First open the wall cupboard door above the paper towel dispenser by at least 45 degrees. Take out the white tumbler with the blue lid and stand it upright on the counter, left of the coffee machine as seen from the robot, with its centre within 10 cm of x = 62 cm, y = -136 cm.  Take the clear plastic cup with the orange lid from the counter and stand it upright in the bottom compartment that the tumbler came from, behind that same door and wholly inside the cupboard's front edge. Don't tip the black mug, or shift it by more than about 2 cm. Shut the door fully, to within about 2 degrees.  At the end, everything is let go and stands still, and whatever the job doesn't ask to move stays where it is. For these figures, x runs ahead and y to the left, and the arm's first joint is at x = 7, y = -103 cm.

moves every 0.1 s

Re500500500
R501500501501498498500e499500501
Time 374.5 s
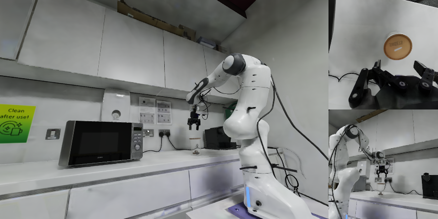C485 R567482504490598516417501444088e610405380

R502500501501496495500e498500502
R504501503502493491500e497499503
R506500504503490487500e495499504
R507499506504487483500e494499506
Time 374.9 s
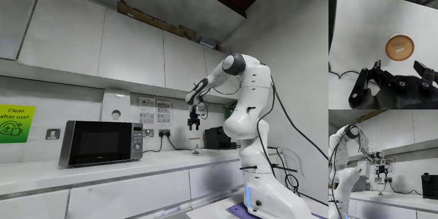C485 R568482505497598518421509439088e609404380

R508497509504485480500e493499507
R509493512505483477500e492499509
R509489515505481475500e490499511
R509485518505480472500e489499512
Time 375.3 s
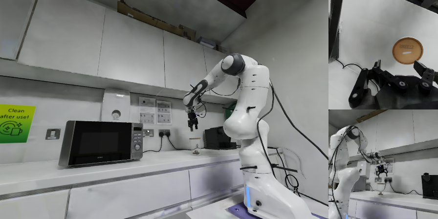C485 R570482507515596525437529428088e607404381

R507480521505479470500e488499513
R505475524506478467500e487499514
R501470527507477466500e486499514
R497464529508477464500e486499514
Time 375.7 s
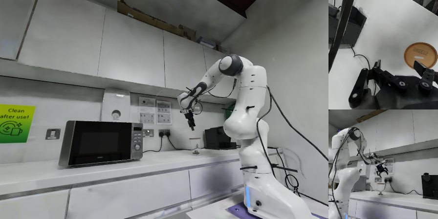C485 R571477512535586537463549421088e605404384

R492458531509477463500e485499514
R486451532510477462500e485500514
R479445533511477462500e485500514
R471440532513478462500e485500514
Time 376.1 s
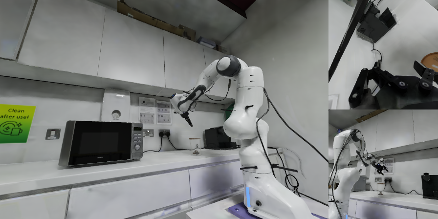C485 R566462522553560560511565425088e600404387

R463436531514478462500e485501515
R454432528515479462500e484501515
R446429523516480462500e484501515
R439427518518481464500e484502515
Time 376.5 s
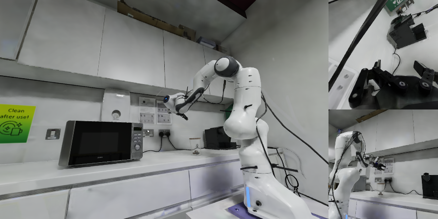C485 R552443529553527581553564444088e597404389

R432427512520482465500e484502514
R427427505521483467500e484502514
R423428498521484468500e485502514
R421430492522485471500e485503514
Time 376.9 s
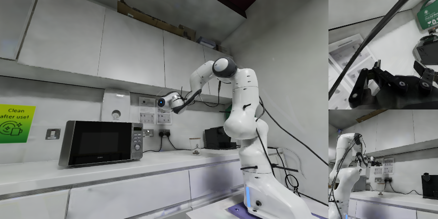C485 R529422530537492592582550471088e593405392

R420433485523486473500e486503513
R420436478523487475500e486503513
R422440472523488478500e486503513
R425444468523489480500e487503512
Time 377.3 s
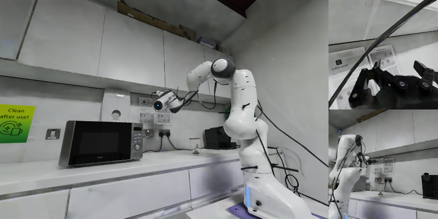C485 R505404522516462591595530496088e590405393

R430449465522490483500e488503512
R435454463521491485500e488503511
R441459463520492487500e489503511
R448463464518493489500e490503510
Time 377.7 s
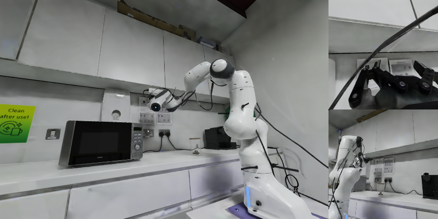C485 R485391510497443582598513513088e587406395

R455468466516494491500e491503510
R462472470514495493500e492503509
R469477474512496495500e492502508
R477482481510498497500e493502508
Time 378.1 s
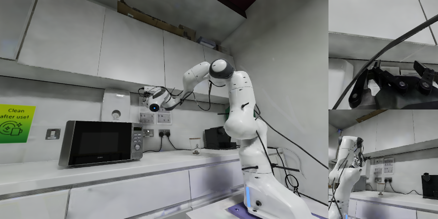C485 R474385500487434574598503520088e586406396

R485487488507499498500e494502508
R491490495505500499500e495502507
R495492499504501500500
R497493501503502500500
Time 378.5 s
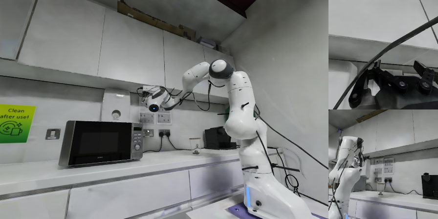C485 R471383497484431570598500522088e586406396

R498494501
R498494501
R498494501
R498495502
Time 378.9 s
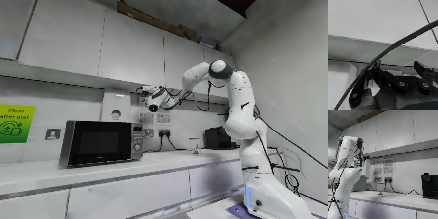C485 R471382497485430570598500521088e585406397

R498497502
R499498502
hold
hold
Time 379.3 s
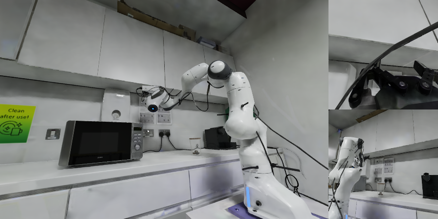C485 R470381498485429569598500520088e584407398

hold
hold
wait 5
R498497507500499500460
R494493516500499500460
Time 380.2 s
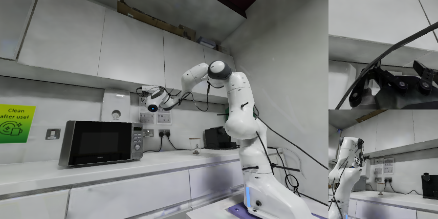C485 R470381498486429569598500520081e584407399

R491489523500499500460
R487488529499499500460
R486485528498499500460
R486481524498499500460
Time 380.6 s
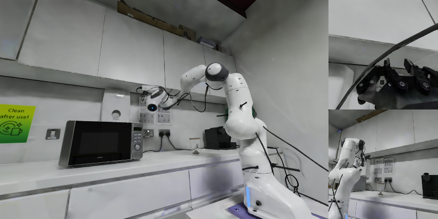C485 R469377503486428568598500520045e583408402

R489477517498499499460
R492475511499499499466
R496478503499499499476
R499482497499499499486
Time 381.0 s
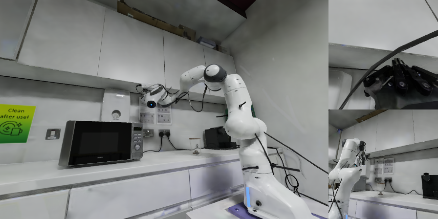C485 R468370506487428568598501520002e581408404

R503490490
R506496484
R512499472497499498500
R517502462497499498500
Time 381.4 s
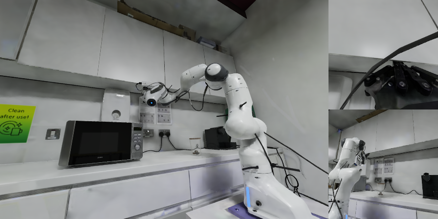C485 R468366503487427567598501520000e582408403

R517505466496499498500
R520502458497499499500
R522501453
R523501451
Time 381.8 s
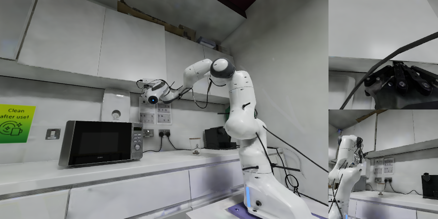C485 R472367492486429569598501521000e587406393

R523502448498500499500
R523502446
R522502447
R521503446498501499500
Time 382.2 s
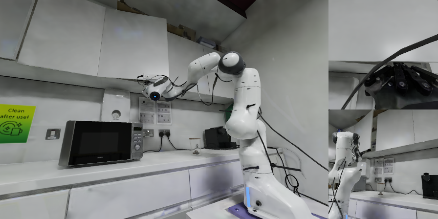C485 R475366478485430570598500522000e594405383

R520503446
R519504449
R517504449498501499500
R516505449
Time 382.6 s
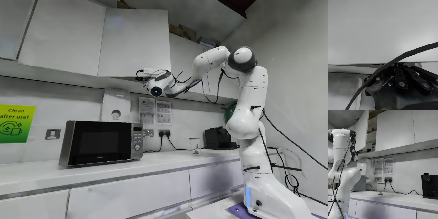C485 R478366463484431571598500522000e599405374

R514505451
R512506450
R510506450498502500500
R508506453
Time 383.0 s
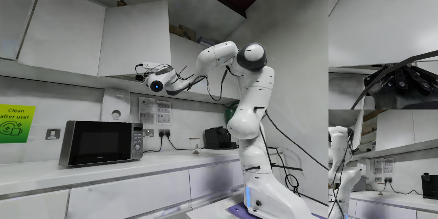C485 R479366449483432571597500522000e604407368

R506506453
R504506453
R502507455498502500500
R500507454497502500500
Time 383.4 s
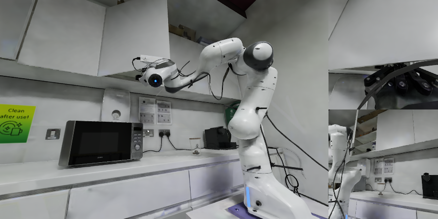C485 R478366434484432571598500522000e606408365

R497507455497501500500
R496506459497501500500
R496504471497501500500
R495503477497502500500
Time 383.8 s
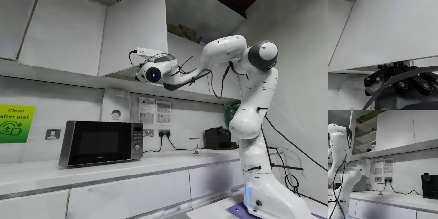C485 R477366421483432571597500522000e607408363

R495504482497502500500
R493505485497502500500
R492506487496501500500
R492506490496501499500
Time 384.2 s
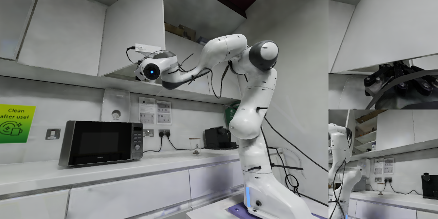C485 R475366415484432571598500522000e606408363

R493506493496501499500
R494506494496502500500
R495506494496502500500
R494506493496501500500
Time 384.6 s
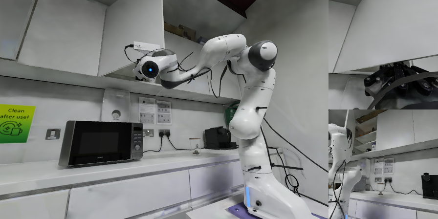C485 R474366412484432572598500522000e605408363

R495506494496501500500
R496506497496501500500
R496505499497501500500
R497505500497501499500
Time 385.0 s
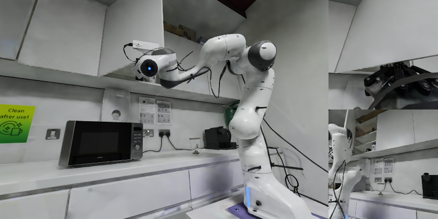C485 R474366411484432572598500522000e605408364

R498505501497501499500
R498505501497501500500
R498505501
R498503501
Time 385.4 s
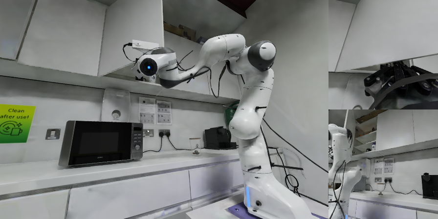C485 R473367411484434573598500522000e604408364

R499502502
R500500503
R500499502
hold
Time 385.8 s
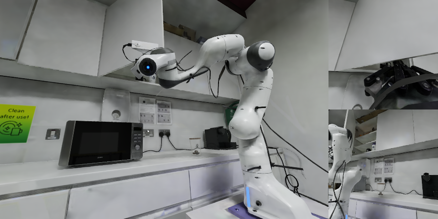C485 R473367411484435574598500521000e603408364

hold
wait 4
R508501513
R514502525499500499500
R521504537
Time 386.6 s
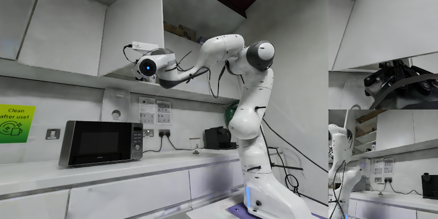C485 R474367414485435574598500520000e603408364

R525505542498498499500
R529507542498497500500
R524507529499496500500
R525509528499496500500
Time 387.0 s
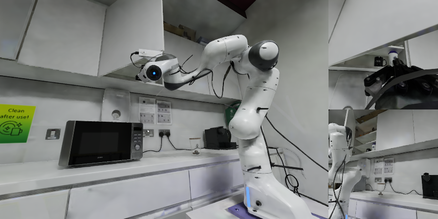C485 R480367428486437576598500519000e608408362

R525510530499495499500
R526510536498495499500
R522508529499496499500
R521507529499496499500
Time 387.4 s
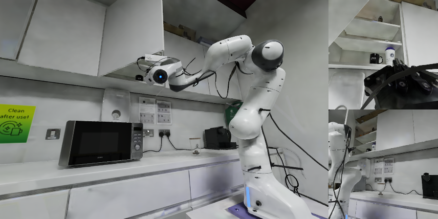C485 R487368438485439578598501519000e613409361

R520507530499495499500
R522508536499495499500
R518507529499495499500
R515505531497495498540
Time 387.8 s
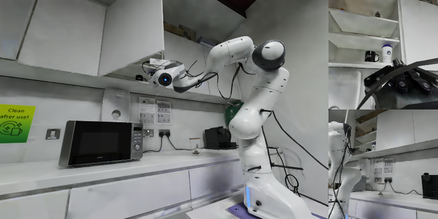C485 R492369449485441579598501520002e615410360

R512502534495494498540
R512499540493494497540
R509499532494494498540
R502493532491494498540
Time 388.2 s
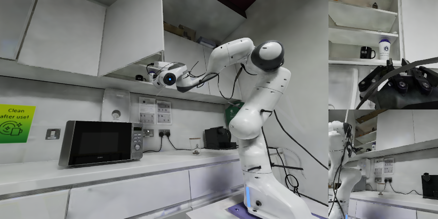C485 R496368459483446582598500521032e617410361

R496489533489494497540
R492485539485494495540
R485479546480494493537
R477474550476494492527
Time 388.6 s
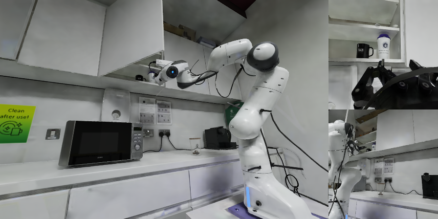C485 R497363470478460589597501524075e616408366

R469470550474493492518
R463468550474493491508
R459468550474492491500
R457467550475492490500
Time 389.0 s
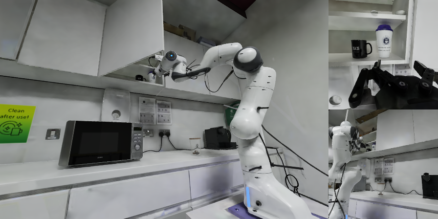C485 R493353484473488596596502527089e609405378

R456465550476492490500
R456464550476492490500
R463474536484494493500
R469483522492496495500
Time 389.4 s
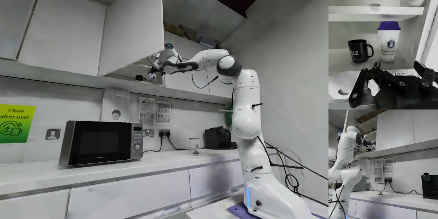C485 R486345497468512594595501532089e595404392

R477491510497497498500
R485496504
R492498501
R495499500
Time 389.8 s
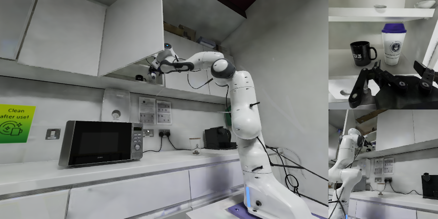C485 R482343499466513593594501534089e590405396

R497500500
R497502500
R499502501
R500502501
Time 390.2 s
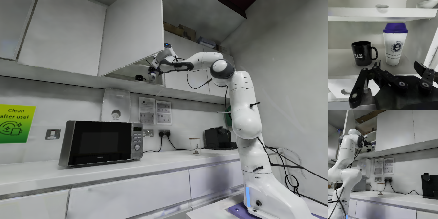C485 R481343498466514593594500534089e589405397

hold
hold
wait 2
R497500511501499500500
R494499523502497500500
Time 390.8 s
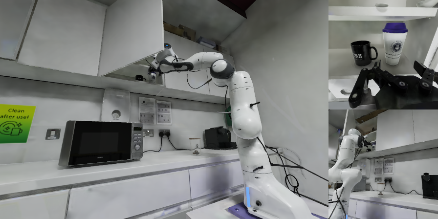C485 R481343500466514593594500535089e588406398

R490498533502496501500
R487496540503495501500
R485495543504495501500
R484493543504495502500
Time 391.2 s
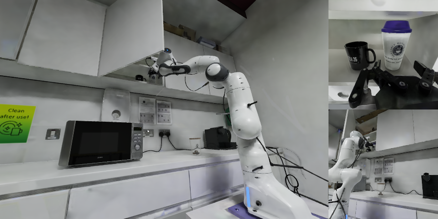C485 R478344510462514591592500538089e584407402

R485493539504496502500
R485493535503497502500
R489492524503498502500
R490492521503499502500
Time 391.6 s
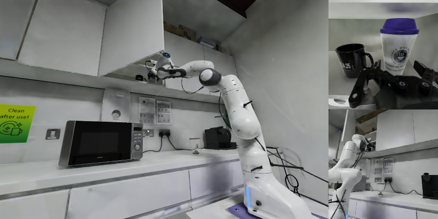C485 R475345518460513591591500541089e578410409

R491492519503499502500
R492493519
R495494516
R496495515
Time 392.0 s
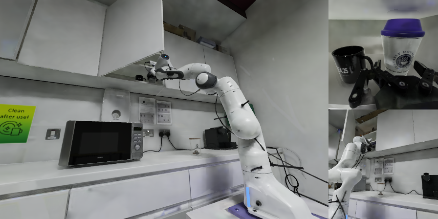C485 R473344522459512591591500541089e574413413

R497495514
R497495514
R497496514
R497497515
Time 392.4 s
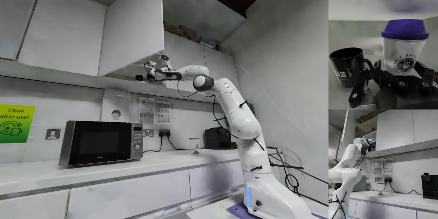C485 R471344525459511590591499542089e571416416

R498497514
R500497511
R502497508
R503497507
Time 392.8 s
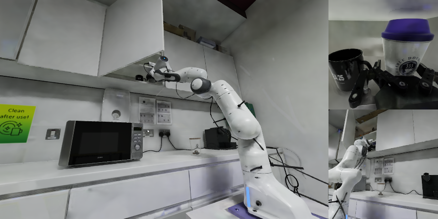C485 R470343526459510590591499542089e568418419

R504498505
R504498505
R503499504
R502500503
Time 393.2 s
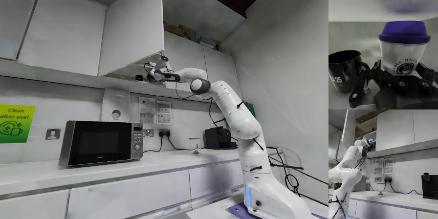C485 R471343527459510591591500541089e567419420

hold
hold
hold
hold
hold
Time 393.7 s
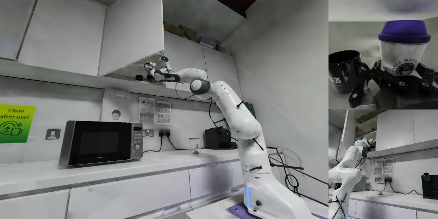C485 R471343528459510591591500541089e567419420

R500500500500500499460
R500500500500500499460
R500500500500500500460
R500500500500500500460
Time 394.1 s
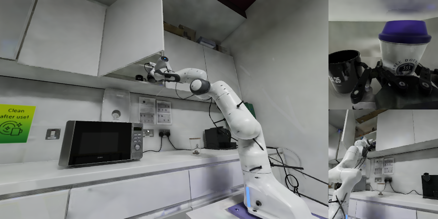C485 R471343528459510591591500541078e567419420

R500500500500500500460
R500500500500500500460
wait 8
R504499490
R509497480
R515497467
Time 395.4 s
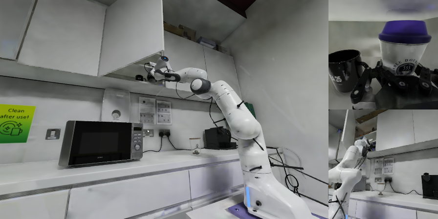C485 R471343526459511590591499542078e569418419

R521498455
R520499460
R523503457
R525506455
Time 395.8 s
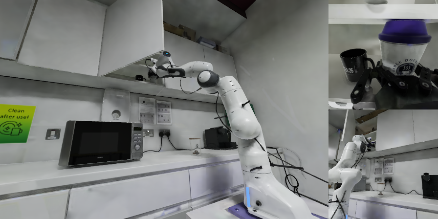C485 R475340516458511590591500542078e577411410

R524508457
R526509454500502501490
R527509451
R529510449501503500490
